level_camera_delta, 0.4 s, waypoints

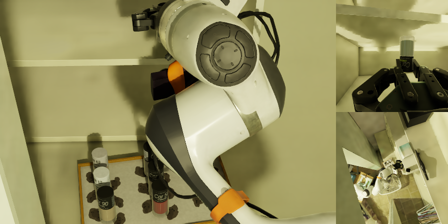R -9 430 799, -21 33 92, -98 -1 -22, 27. Camera 1504, -1 63 77, 100 1 0

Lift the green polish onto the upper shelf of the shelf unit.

R501509513499499498473
